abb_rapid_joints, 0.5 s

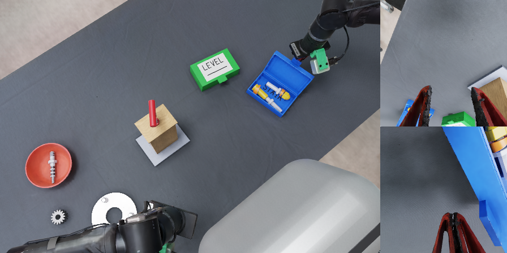R joints 25 104 -72 -10 -76 -126, 359 -504 105, 0 -1 -100, 33 94 -1, 0. L joints -40 147 -29 10 76 115, 233 82 213, -1 -29 -96, 81 55 -17, 42. Camera 222 61 919, 21 -17 -96, -63 -77 0
T_ROB_R: MoveAbsJ [25.1,103.8,-71.6,-9.7,-75.7,-126.1], vmax, fine, tool0;
T_ROB_R: g_MoveTo 0.0;
T_ROB_L: MoveAbsJ [-40.0,147.2,-29.2,10.4,76.3,115.3], vmax, fine, tool0;
T_ROB_L: g_MoveTo 41.6;

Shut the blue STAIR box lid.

T_ROB_R: MoveAbsJ [26.9,106.3,-58.1,-12.0,-80.0,-111.0], vmax, fine, tool0;
T_ROB_L: g_MoveTo 41.5;
